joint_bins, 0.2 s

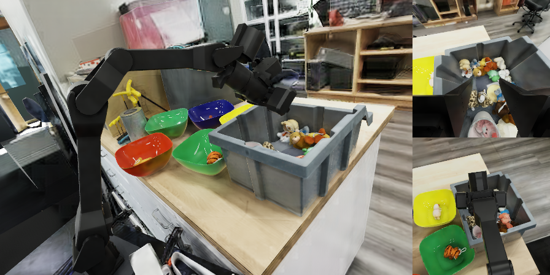R joints -29 113 99 -32 5 5, 466 -274 188, 56 -41 -72, -59 -81 0, 49. Camera -89 -425 433, 71 53 -46, 48 -85 -23

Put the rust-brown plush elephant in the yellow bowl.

122 161 164 121 138 137 145
